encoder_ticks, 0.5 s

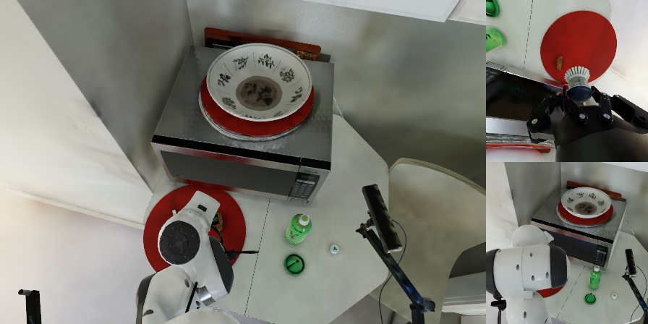R joints 3 -3 6 -151 -12 172 13, 517 91 236, 40 4 -91, -12 99 -1, 59. Camera 252 -11 1028, 49 -7 -87, -13 -99 0
2079,2016,2115,327,1912,4007,2193,59

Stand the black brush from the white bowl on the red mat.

2138,2218,2024,446,1742,4108,2323,19
